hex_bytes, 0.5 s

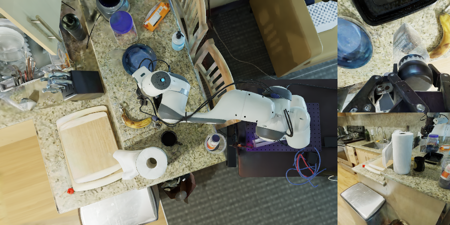R -120 1347 265, -28 96 6, -10 3 -99, 53. Camera 1557, 1 99 12, 100 -1 0

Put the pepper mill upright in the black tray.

A3551B7898F07F7ACCD7D
